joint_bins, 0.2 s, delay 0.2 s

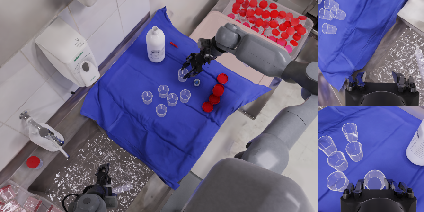R joints 40 -9 -85 87 40 -22 -58, 408 -510 355, 35 36 -87, 71 -70 -1, 47. L joints -59 -50 110 -127 -18 18 19, 384 38 402, 27 -44 -85, -56 65 -51, 66. Camera 148 26 1498, 21 -28 -94, -80 -60 0

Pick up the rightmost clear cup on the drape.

130 126 134 129 124 123 121 130 128 128 128 128 128 128 128 189
